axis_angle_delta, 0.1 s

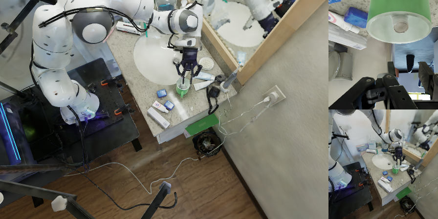R 537 -205 133, -43 -67 -60, 86 -50 -6, 35. Camera 240 -510 957, 14 26 -95, 88 -47 0

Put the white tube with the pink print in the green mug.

position: -3.3 -1.1 0.9; rotation: 0.86 -0.04 0.51 15.4; gripper: 3.4
